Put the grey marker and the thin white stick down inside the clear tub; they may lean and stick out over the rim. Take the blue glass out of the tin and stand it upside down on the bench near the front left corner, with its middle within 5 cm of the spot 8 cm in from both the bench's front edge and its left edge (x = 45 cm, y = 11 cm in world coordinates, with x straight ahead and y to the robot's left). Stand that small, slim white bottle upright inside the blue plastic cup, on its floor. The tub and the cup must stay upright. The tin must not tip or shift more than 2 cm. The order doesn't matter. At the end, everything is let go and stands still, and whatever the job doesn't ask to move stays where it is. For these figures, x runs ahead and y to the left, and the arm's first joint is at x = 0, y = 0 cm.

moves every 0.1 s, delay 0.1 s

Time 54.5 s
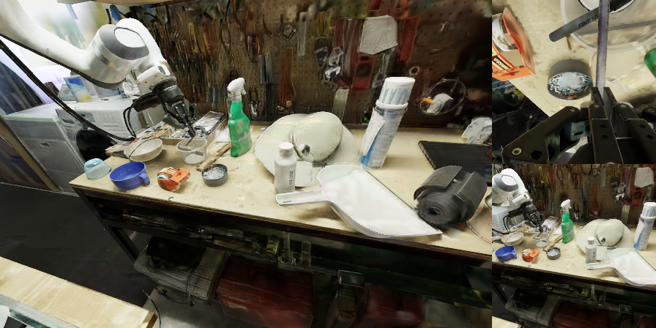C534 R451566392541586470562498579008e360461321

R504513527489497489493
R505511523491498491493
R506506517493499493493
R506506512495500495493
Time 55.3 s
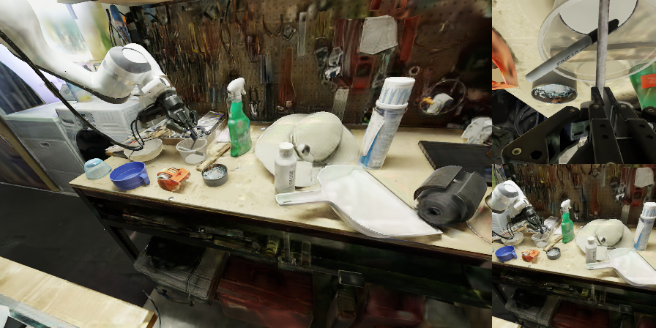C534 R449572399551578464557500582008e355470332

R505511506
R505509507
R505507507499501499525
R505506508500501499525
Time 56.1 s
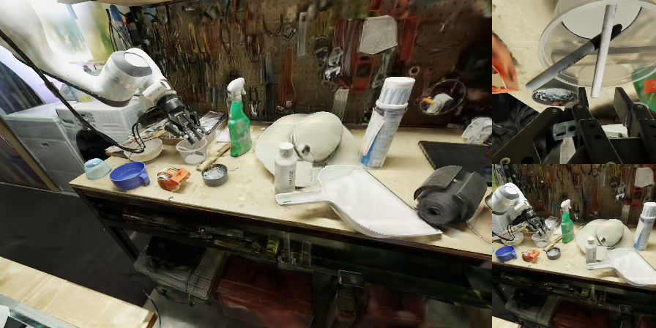C534 R449574399552577463558501582033e355471333

R504504505
R502503503
hold
hold
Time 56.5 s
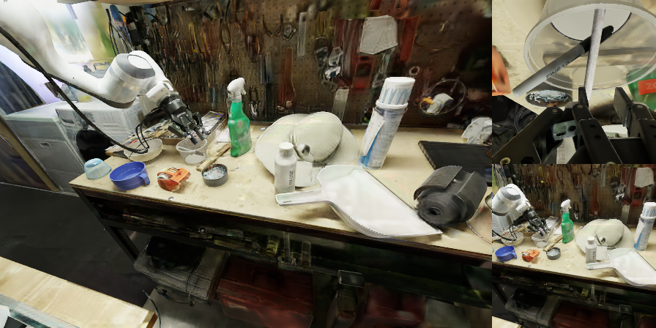C534 R451576401553576463558500581033e356473335

R498498498
R498498498
R498498498
R498499498
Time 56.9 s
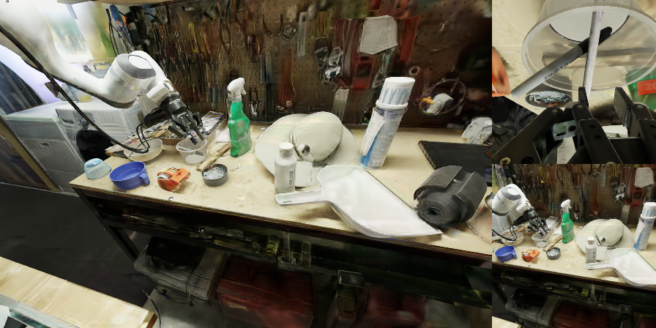C534 R451576401552576462559500581033e356474336

R498499498
R498499498
R498499499
R498499499
R498499499
R498499499
R498499499
R498499499
R499500498
R499500498
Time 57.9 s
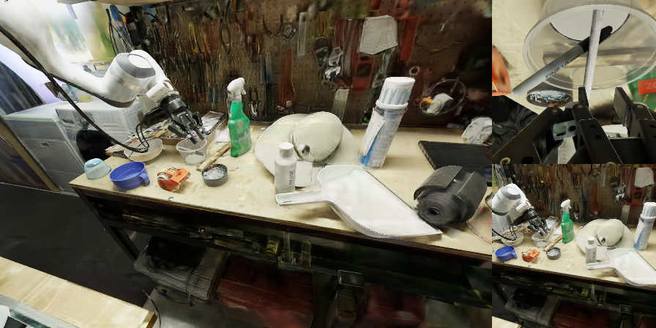C534 R451575401552577462559500581033e356474335

R499501498
R499501498
hold
hold
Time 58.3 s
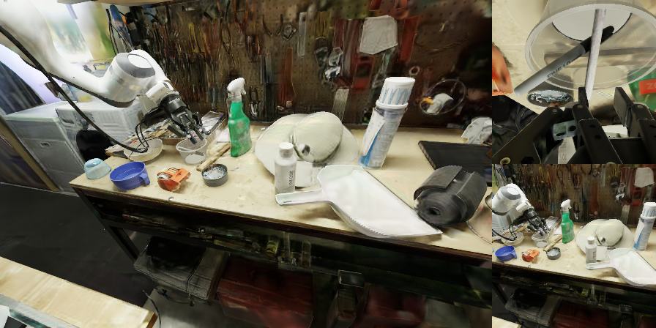C534 R450575401552577462559500581033e356473335

hold
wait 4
R500485486502499502500
R498471471504498505500
R505466460505497507500
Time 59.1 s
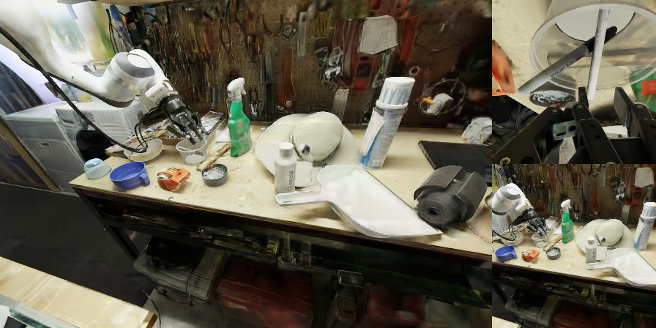C534 R450574399551577462559501581033e356472333

R511467455506496509500
R515473455507496510500
R513483466506496507500
R517487470507496507500
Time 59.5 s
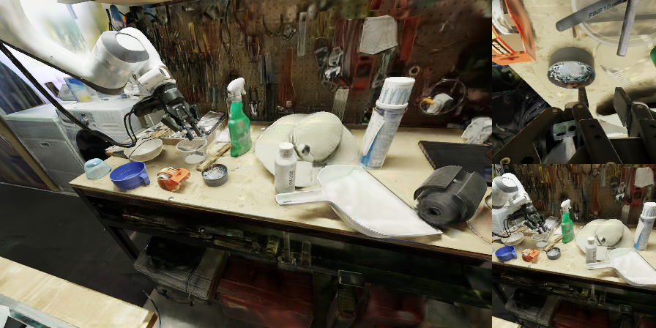C534 R453565387545583465558503582033e359461321

R522487471507496506500
R528485469507496506500
R526486474506497505500
R529485474506497505540
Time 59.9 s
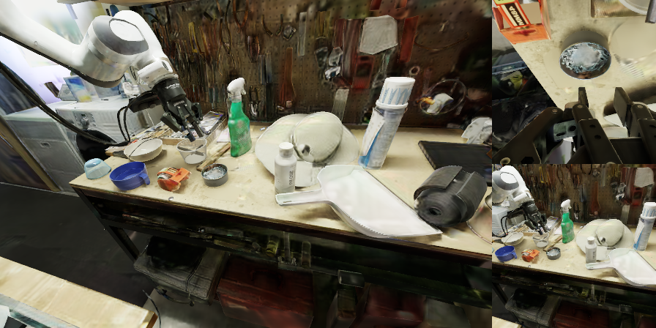C534 R458561377539587470555504583033e364456311

R531485475506497505540
R535484473507497506540
R530487478506498505540
R531487478507498505534
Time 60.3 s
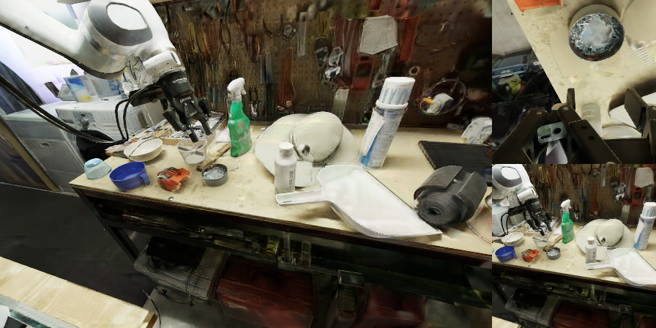C534 R465557368533591475553504585058e367453304

R533487478507498505525
R537486476507498506516
R533488480506498504507
R537485480506498504500
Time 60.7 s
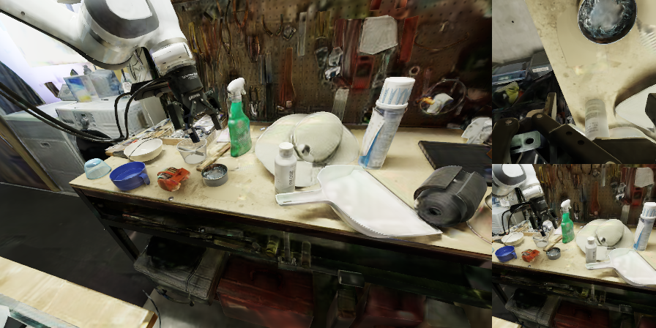C534 R473555359525595480551504586088e370452299

R540484481506498504500
R546482479506498505500
R542484482504499503500
R545485481502499503500
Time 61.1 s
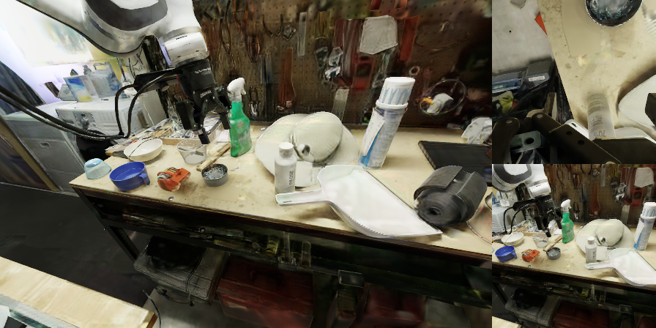C534 R480552353519597488548502588088e373452297

R546486480501499504500
R550487478501499505500
R545489482500500503500
R547491484499500504500
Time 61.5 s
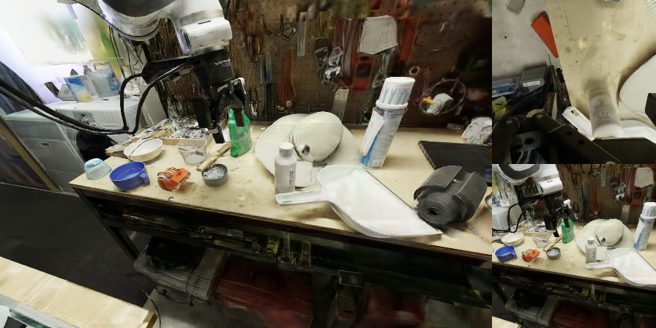C534 R489548346514599494547499588088e376453299

R548493486499499505500
R552493486500498506500
R548495488499499504500
R546500493499499504500
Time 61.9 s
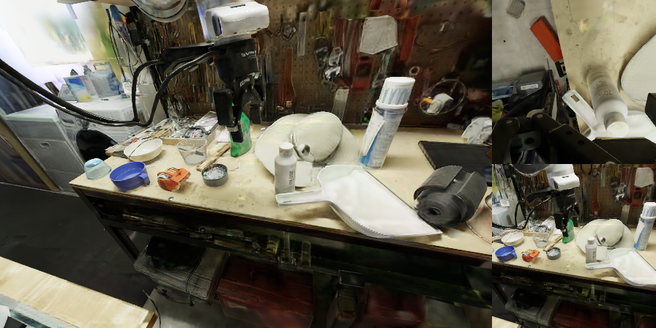C534 R499545341508600498546498589088e382457304

R541503500499499504500
R538505505499499504500
R535506505498499503500
R531507504498499503500
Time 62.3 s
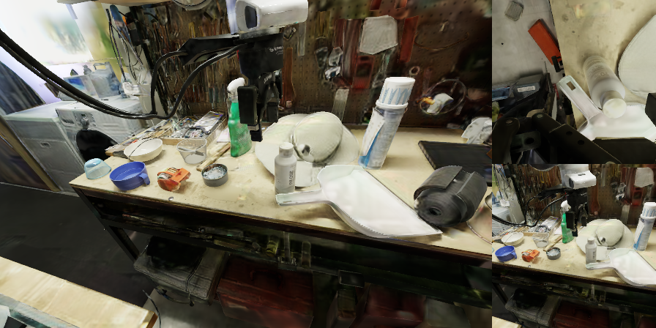C534 R507544339504600501545498589088e389462308

R527507504498499502500
R525507503
R523506503498499502500
R522506503
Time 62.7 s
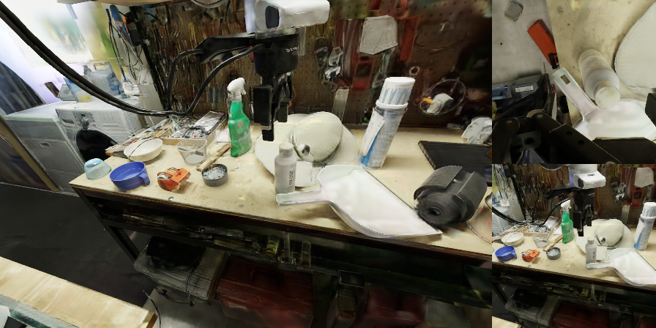C534 R512545340502600501544498590088e394467311

R521507502499500502500
R519507502
R515508501
R512507502
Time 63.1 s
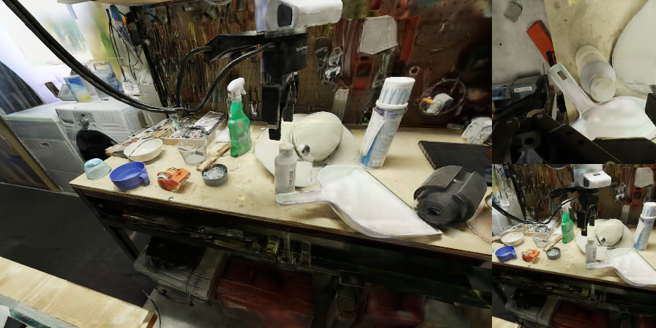C534 R515545340501600501544498590088e398469311

R510507502
R509507502
R509507502
R509506501
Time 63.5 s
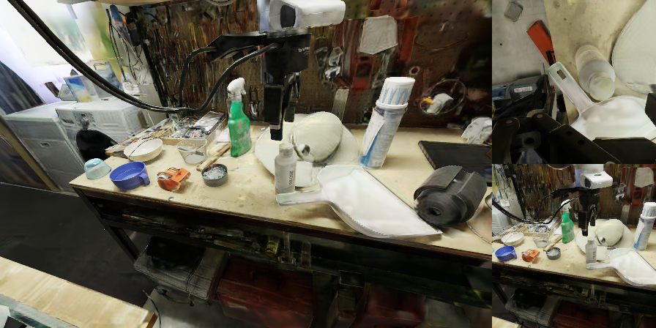C534 R516546340500600501544499590088e399471312

R508503501
R505500502
R502498502
R500497501
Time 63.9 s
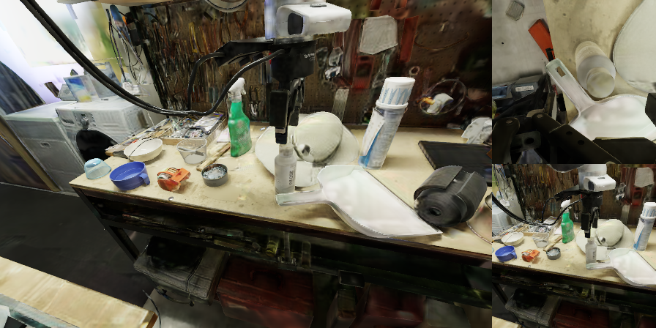C534 R518547340500600500544500590088e401473313

R498497500
R498498499
R498499499
R498499499
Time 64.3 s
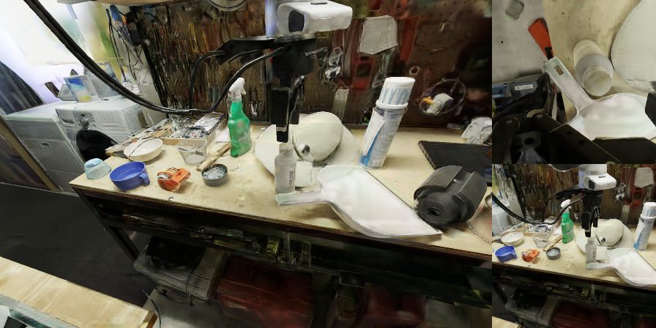C534 R518547340500600500544500590088e401474313

R497499499
R497499500
R497499500
R497499500
R496514501
R495529503
R495529504
R499535504
R502539503
R504539502
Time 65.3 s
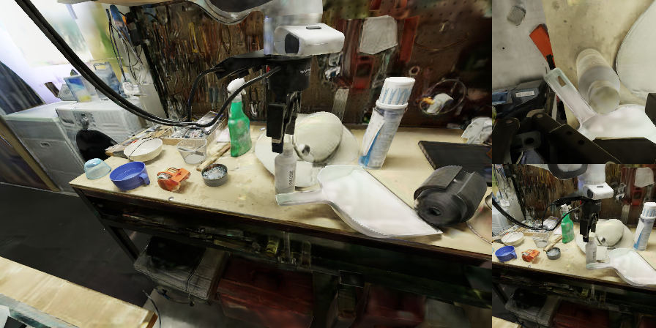C534 R516555341497600500544501590088e401474314

R505538501
R506530501499499497500
R506523501499499497500
R507515501500499497460
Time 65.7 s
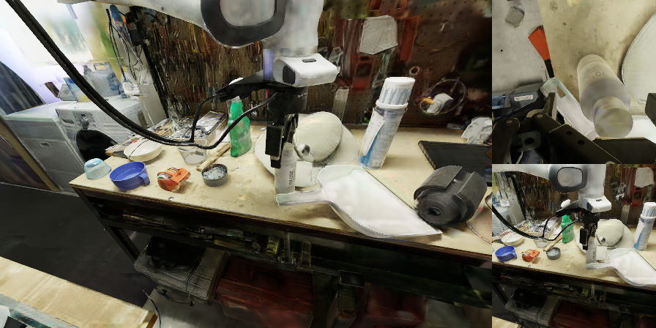C534 R515563341497600500544501590088e402475315

R507510501500499497460
R507507501500499497460
R507506501500499497460
R507506501500499496460
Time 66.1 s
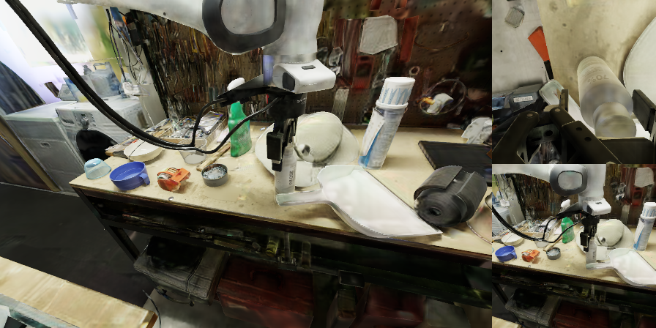C534 R515565341496600500544501590061e402476315

R507506500499499497460
R507507500499499497460
R506507500499500497460
R504506500499500498460
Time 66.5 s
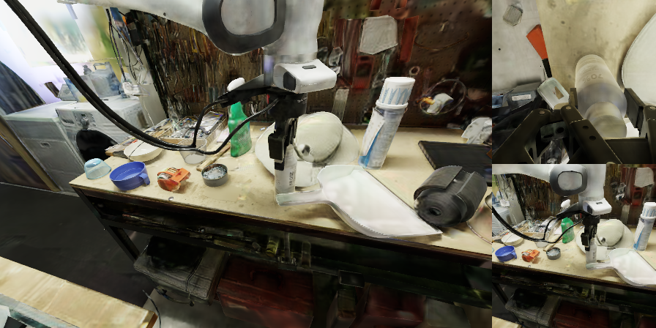C534 R516564341498600501543500590050e402476315

R503506500
R502506501
R502506501
R502506500
R502500500
R502494501
R500478502
R499463504
R498448506
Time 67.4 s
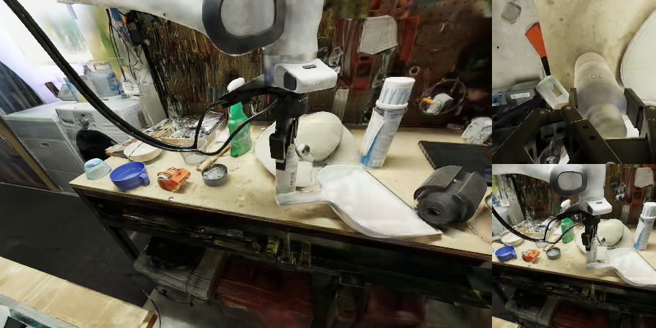C534 R517564342499600501543500590050e402475315

R495436505
R492446501
R491460497498502502490
R492476495497502502490
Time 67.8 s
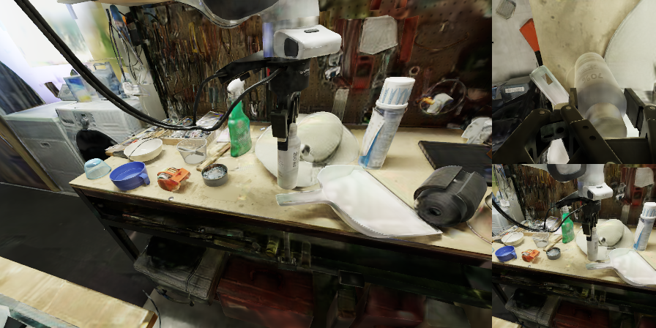C534 R518552345502600503541497591050e401474314

R492485493496502503490
R492488494496502503490
R492488494496502503490
R494488495497502502490
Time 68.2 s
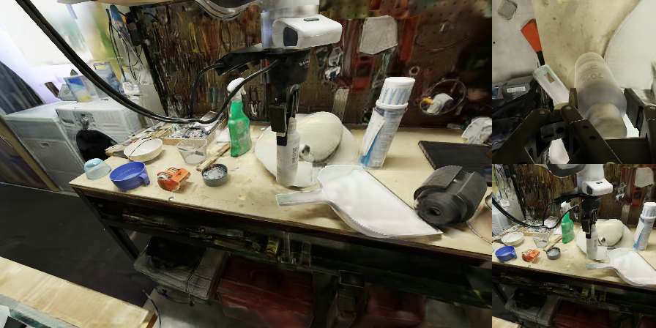C534 R517550344500600501542499591050e400473313

R496490497
R497494498
R498498500
hold
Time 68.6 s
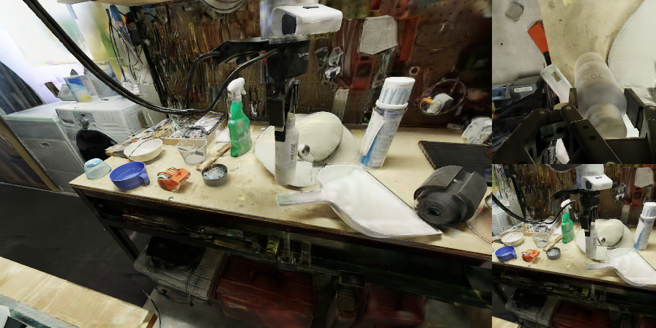C534 R516547343500600500543501590050e400473313

hold
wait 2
R485498503
R471495506
R458491509
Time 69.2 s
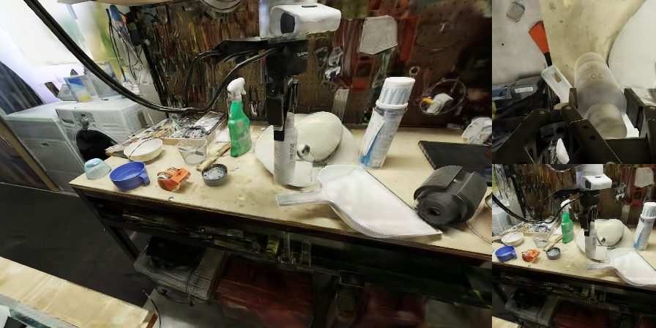C534 R515547343499600499543502590050e399472313

R461492509
R459492509503500499490
R458493508504500498490
R454494508503500498490
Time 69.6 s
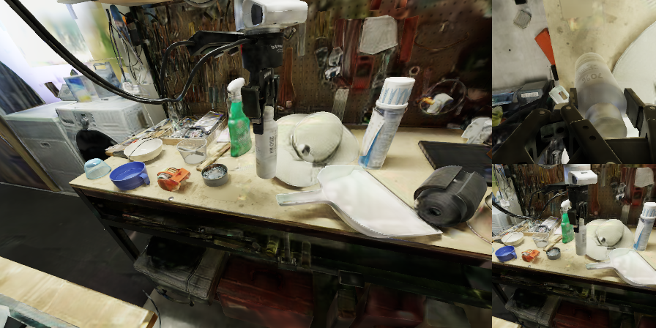C534 R504544347498600497543504590050e391465311

R462496507504500498490
R460495509504500498490
R459495509504500498490
R455494509504500498490
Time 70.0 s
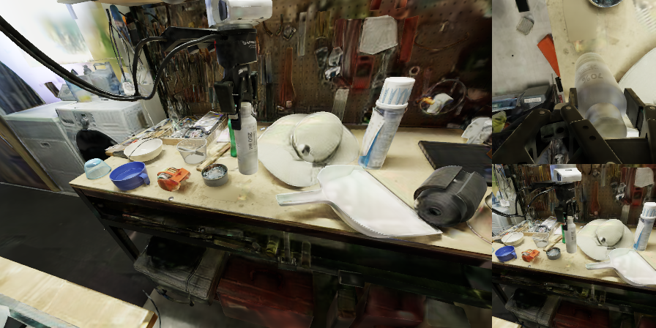C534 R493541349498600497543504590050e383458306

R463495509504500498490
R461495510504500498490
R459495510504500498490
R455494512504500498490
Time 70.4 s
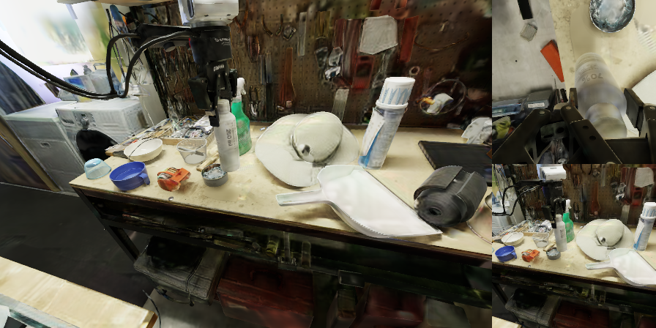C534 R481540351498600496544505590050e377453298

R463495511505500498490
R461494513506499498490
R460494513505499498490
R455494514505500498490
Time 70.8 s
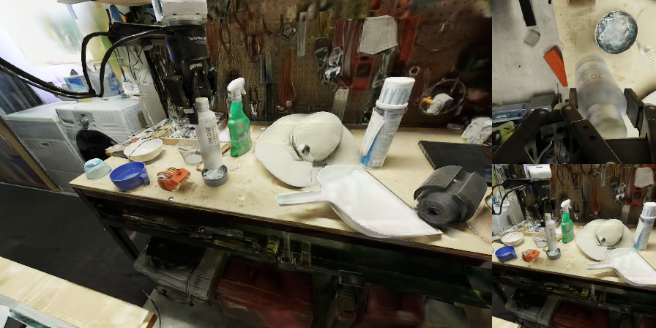C534 R469538353498600496544505590050e373450289

R463494513505500498490
R461494514505500498490
R460495513505500498490
R456495514505500498490
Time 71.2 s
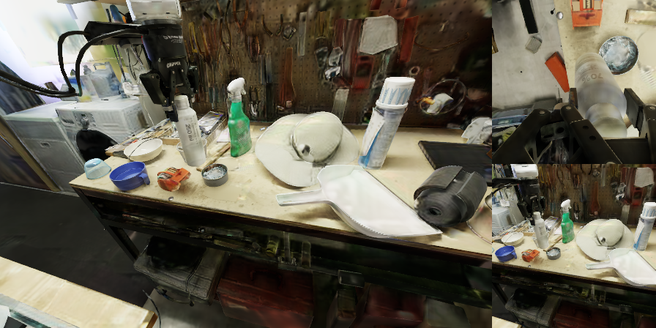C534 R458537356498600496544505590050e370448280

R464496512505500498490
R462496513505499498490
R460496513504500498490
R455496514504500498490
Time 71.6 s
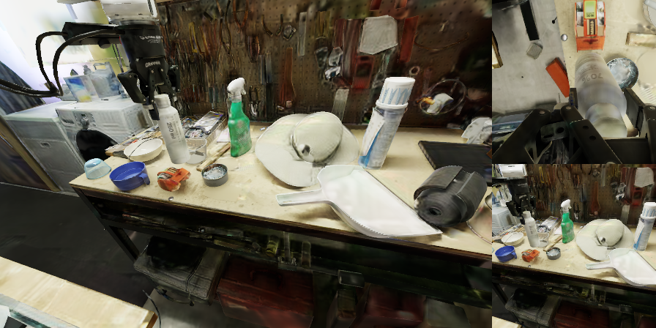C534 R446536358498600497543504590050e368447273

R463497512504500498490
R462498512504500498490e488500479
R461499511504500499490e488500480
R457500512504500499490
